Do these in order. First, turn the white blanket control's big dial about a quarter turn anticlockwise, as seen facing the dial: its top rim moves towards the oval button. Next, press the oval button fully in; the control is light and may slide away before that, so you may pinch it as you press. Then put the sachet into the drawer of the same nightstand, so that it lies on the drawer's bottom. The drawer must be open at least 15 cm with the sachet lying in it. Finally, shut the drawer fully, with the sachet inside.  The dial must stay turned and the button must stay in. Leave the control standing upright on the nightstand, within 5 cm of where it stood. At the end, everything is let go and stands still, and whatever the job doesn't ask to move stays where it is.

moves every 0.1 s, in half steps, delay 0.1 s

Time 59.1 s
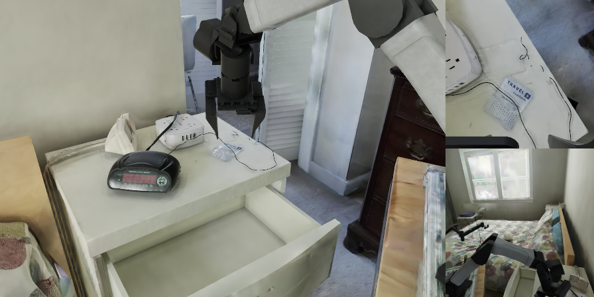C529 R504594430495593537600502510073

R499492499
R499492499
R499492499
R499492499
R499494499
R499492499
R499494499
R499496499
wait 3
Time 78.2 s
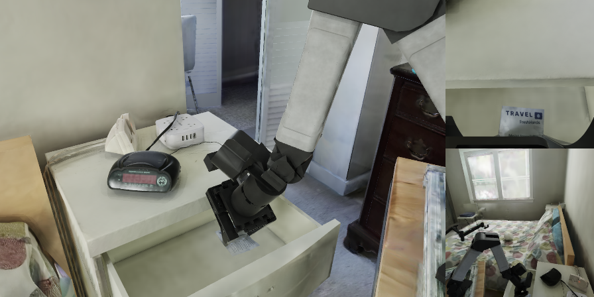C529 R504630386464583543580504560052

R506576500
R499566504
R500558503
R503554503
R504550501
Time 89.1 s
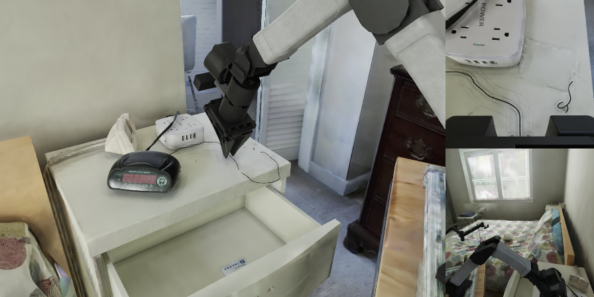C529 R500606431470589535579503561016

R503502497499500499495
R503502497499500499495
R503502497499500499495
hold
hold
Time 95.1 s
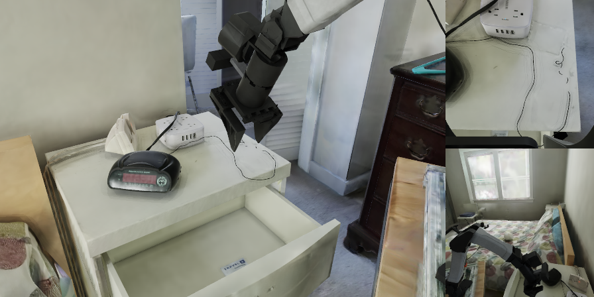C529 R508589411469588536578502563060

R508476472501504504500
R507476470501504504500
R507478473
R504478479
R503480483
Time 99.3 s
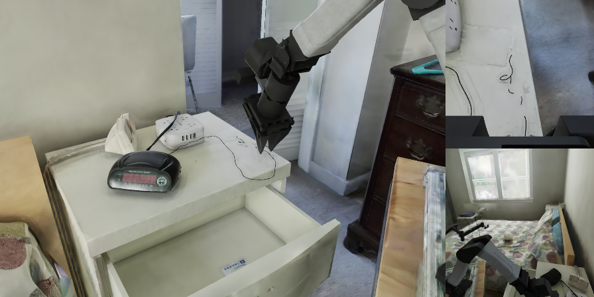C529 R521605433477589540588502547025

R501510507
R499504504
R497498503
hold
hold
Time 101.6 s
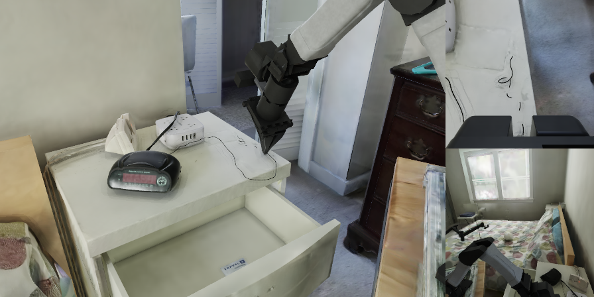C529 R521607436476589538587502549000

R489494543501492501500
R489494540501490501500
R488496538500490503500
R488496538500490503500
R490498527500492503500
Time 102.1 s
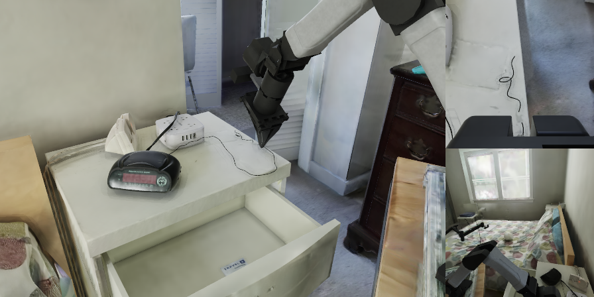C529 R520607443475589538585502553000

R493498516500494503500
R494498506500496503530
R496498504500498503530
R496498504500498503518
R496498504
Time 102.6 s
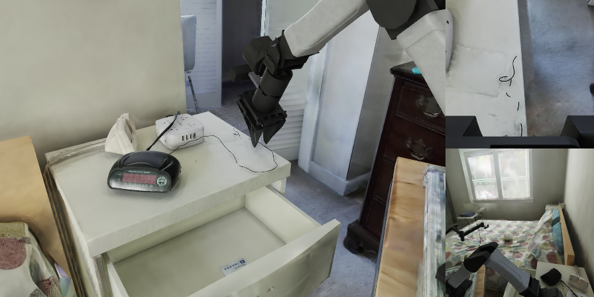C529 R519607445473589537583502555031

R496498504
R499498504
hold
hold
R493462510507502504500
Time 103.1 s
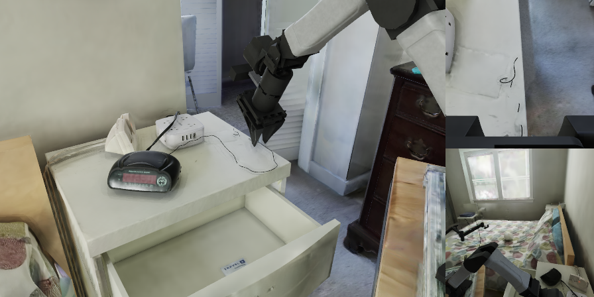C529 R519607446472589537583503556029

R487426518514500508500
R483408497516500510500
R479392476517498511500
R480396446514498508510
R478422422509498506510
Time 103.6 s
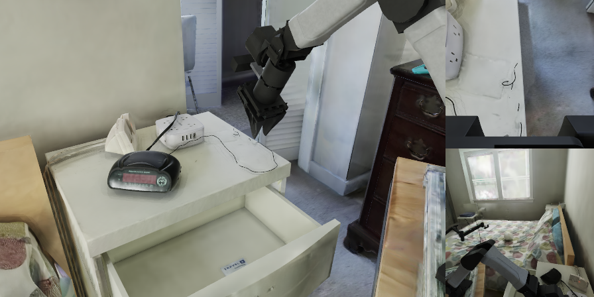C529 R518599446470587540583503556032

R477452410504498501505
R482468404501498499505
R489468405501500499507
R491460415
R489454417506502503506
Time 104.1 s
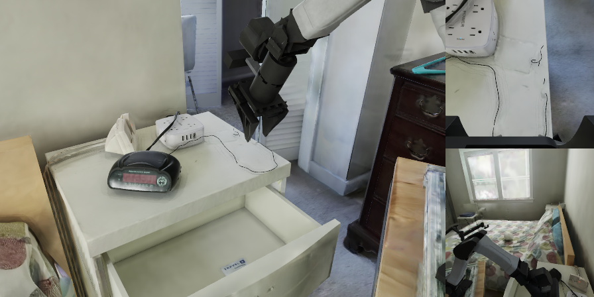C529 R515594429468587537580504560047

R489456417504502501506
R492460419
R497468441
R502472446504504499506
R507476450504504499506
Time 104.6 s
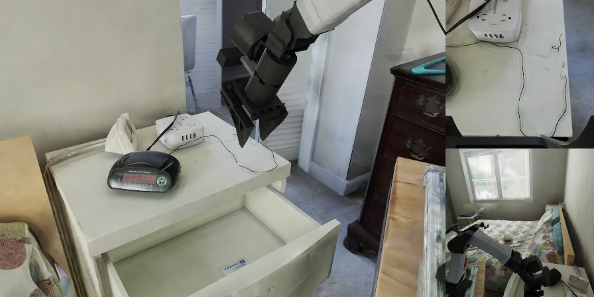C529 R511590415467587536579504562054

R505476449
R504476453
R504476459
R507478465503504500500
R507478467
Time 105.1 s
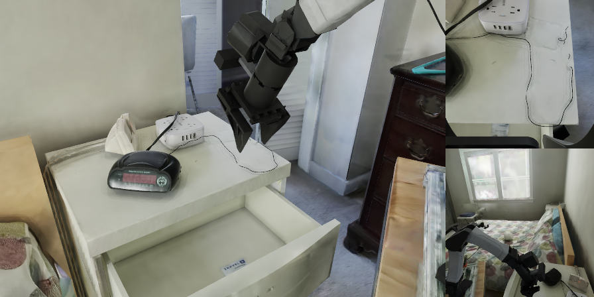C529 R511588409468587536579503562059

R507480467
R507480467
R507480467
R508480474
R508482480
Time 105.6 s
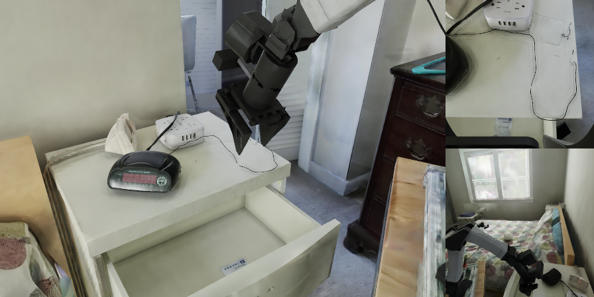C529 R510588406468588536579504562059

R510482484
R510484484
R510484484
R510484484
R506484489
R501490493
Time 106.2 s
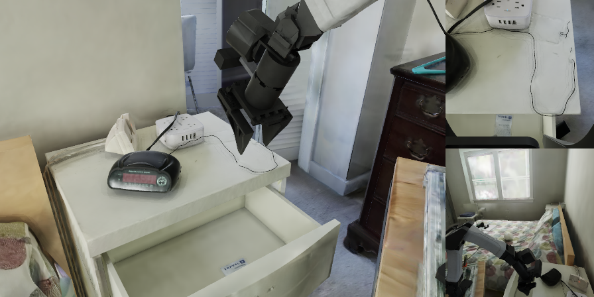C529 R511586404468587537579503561059

R504498496
R503504497
R503502497
hold
hold
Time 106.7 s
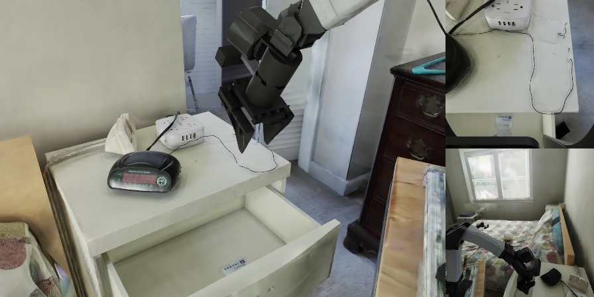C529 R512585403469587538580502560059

R503510472
R508518443501500501500
R508524424504500504500
R502514449504502504500
R504512453504504504506
R505514452506506506506
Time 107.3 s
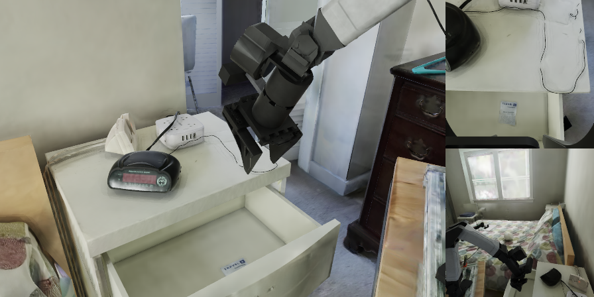C529 R514589391468587538578502562060

R509522431507504504500
R505516452504504504500
R505516455506506506500
R505516452507508507500
R508522432506506506500
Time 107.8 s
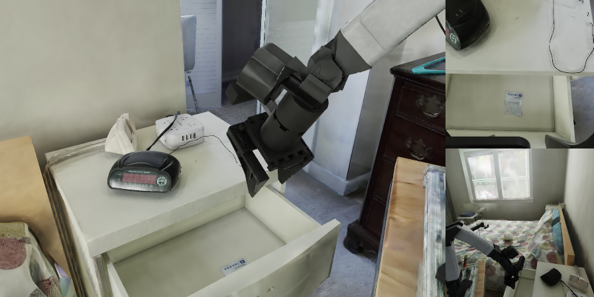C529 R516593378466585541578501562065

R504516453504506504500
R504514456506508506505
R502514449507510507505
R507522431507508507500
R503516455504508507500
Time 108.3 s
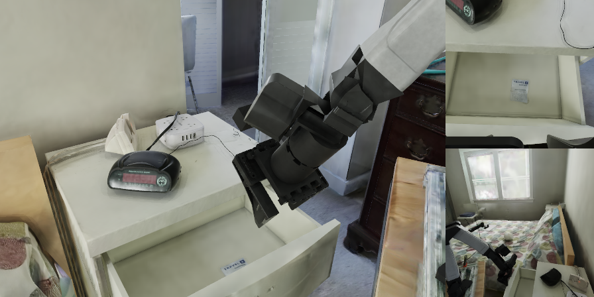C529 R518598364465583543578499563070

R503516458504510507500
R501518450506510508500
R504526431506508508500
R504548442506510508500
R504568459506512506500
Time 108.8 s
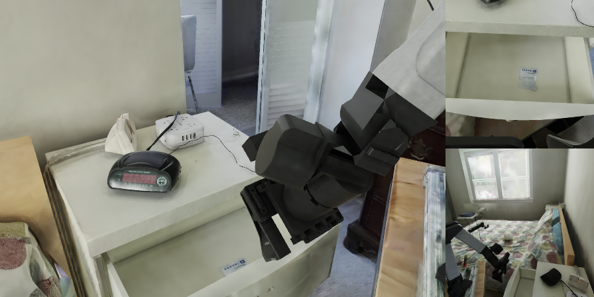C529 R519601350462580546577501563070

R510564479504512501500
R511572494504508499500
R500578503504506501500
R506582506504504496500
R513588507506502491500
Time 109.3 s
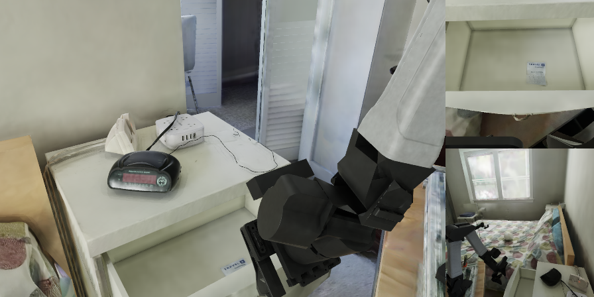C529 R518614346459577549580504560070

R507590507506502494500
R507576504503500494500
R503550514504500493500
R489526523
R479516533
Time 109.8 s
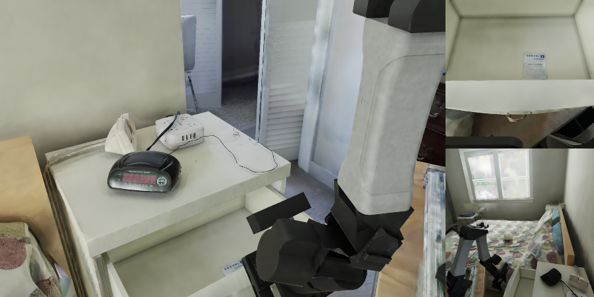C529 R519626347460577551580502560070

R473510538504500499500
R462510553506500500500
R457512561508498500500
R454514572510496499500
R447512585514498503500
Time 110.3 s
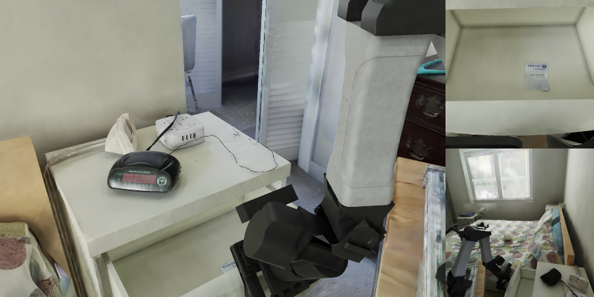C529 R513627354459574553580503560070

R451510578514500503500
R452510580516500501500
R450510582516498501500
R454512575513500501500
R451510581513500501500
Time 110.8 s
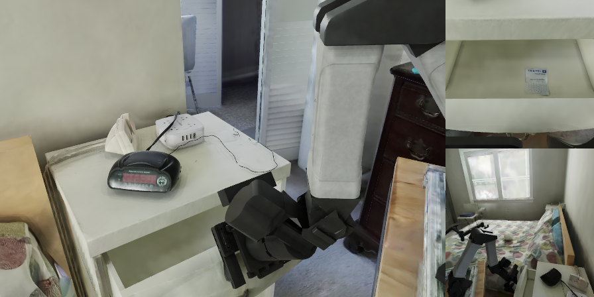C529 R505627367455568558580501560070

R450512582513500504500
R454512575513500504500
R454512575513500504500
R458512571511498503500
R457512570510498504500
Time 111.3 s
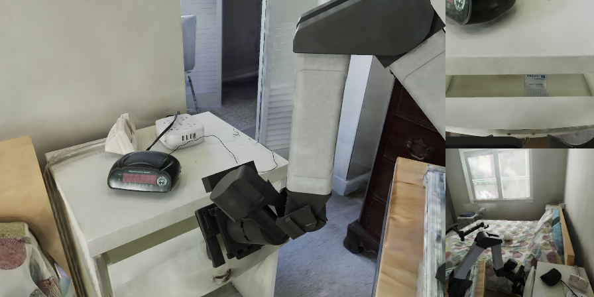C529 R497627379453562563580500560070

R465514558507498501500
R471514550
R473514544
R475514543501500501500
R479514536
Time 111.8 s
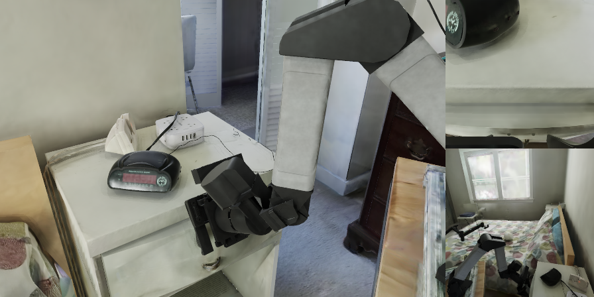C529 R491627387452559565580498561070

R482514533
R482514533
R480514534
R480514534
R480514534
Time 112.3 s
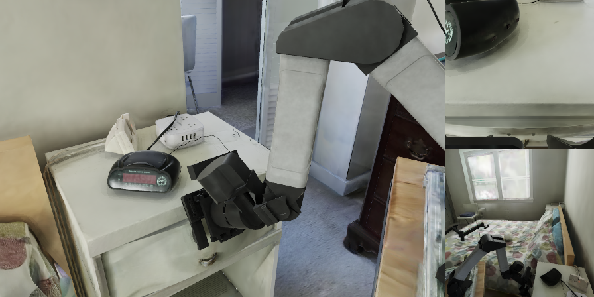C529 R490627390452559565580498561070

R483514528
R486514526
R489514523
R489514520
R489514520
R489514520
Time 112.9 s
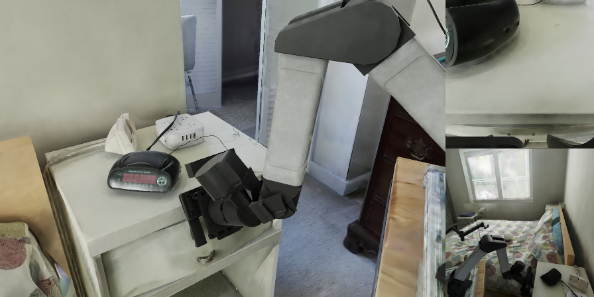C529 R488627392452559565580498561070

R493512518
R499510510
R499506510
R499502510
R497500509
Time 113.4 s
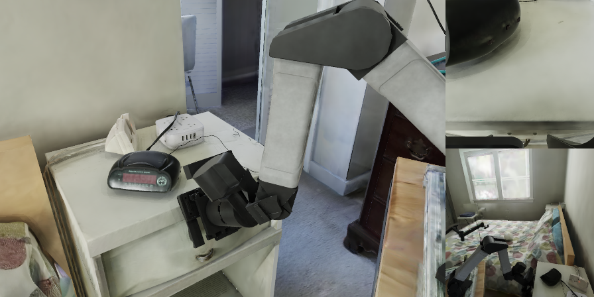C529 R488629393452559564579499561070

R497500509
R497498509
R497498509
R497498509
R497498509
R497498509
R497498509
R514488486
R532476464
R542472452
R546438447503502500500
R529398445506500506500
R517360452507500510500
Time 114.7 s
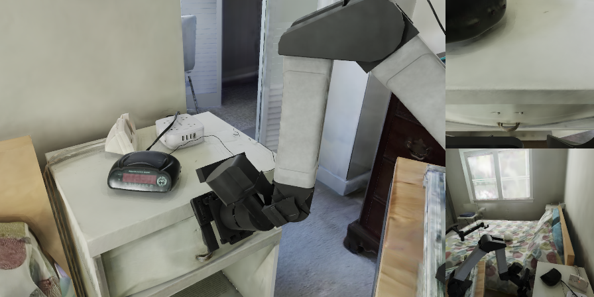C529 R495626389454561565580497560070

R514346463509502511500
R518346470509502511500
R522352469509502508500
R521404473506500506500
R515452476504500504500
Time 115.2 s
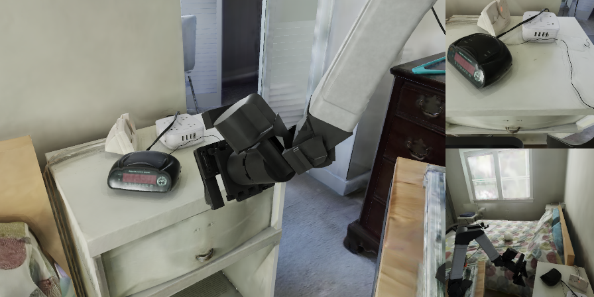C529 R496596385451555567580498560070

R520496477
R522508477
R521506476
R521506476
R515500482
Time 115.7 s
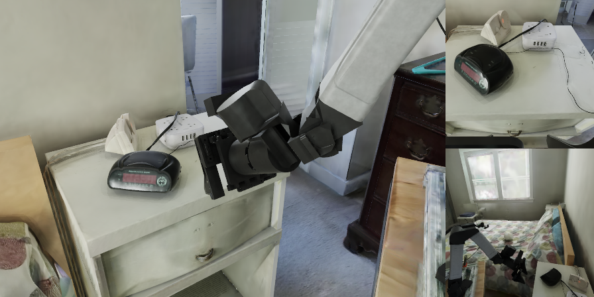C529 R497594384451554568580498560070

R506492491
R500490497
R501496499
hold
hold
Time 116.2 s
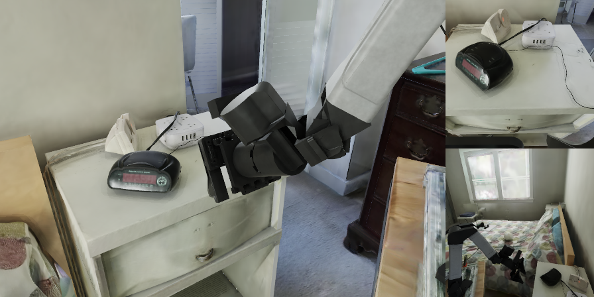C529 R498593382451554568580498560070

hold
hold
hold
hold
hold
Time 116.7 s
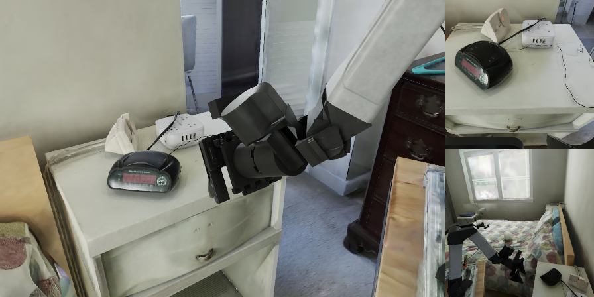C529 R499593382451554568580498560070

hold
hold
hold
hold
hold
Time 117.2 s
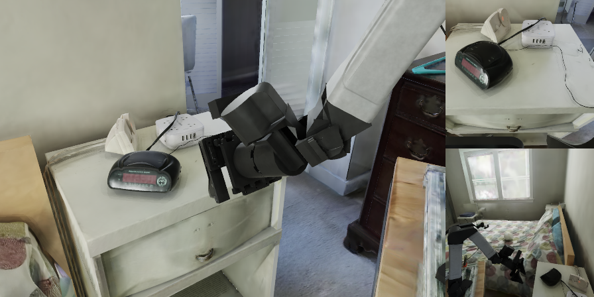C529 R499593382451554568580498560070

hold
hold
hold
hold
hold
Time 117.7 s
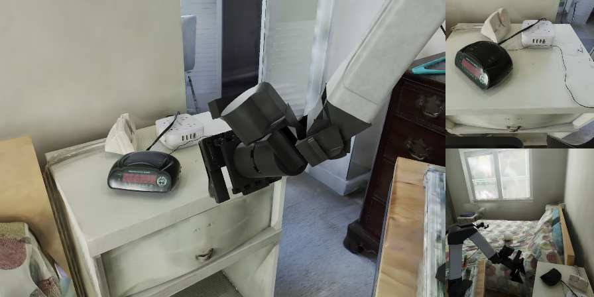C529 R499593382451554568580498560070

done
